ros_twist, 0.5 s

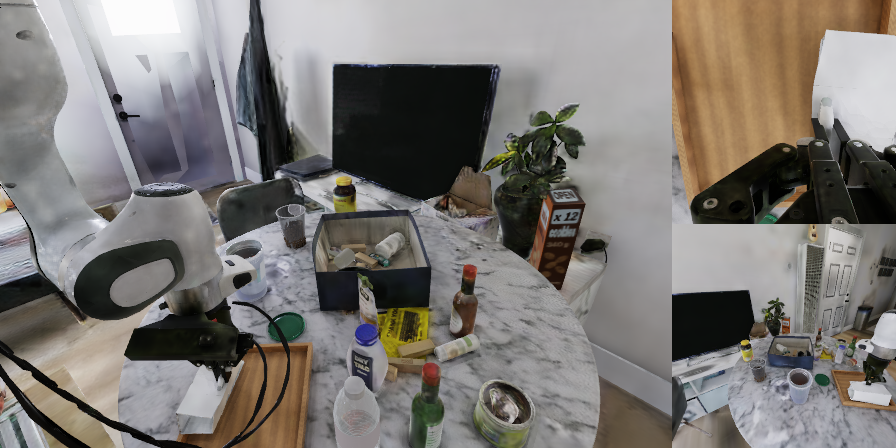R 310 -2 84, -2 -1 -100, -60 80 0, 9. Camera 156 -426 575, 66 58 -48, 63 -77 -7

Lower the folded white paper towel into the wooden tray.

twist: {linear: {x: 0.049, y: -0.064, z: -0.030}, angular: {x: 0.00, y: 0.00, z: 0.00}}
gripper: {position: 0.000}
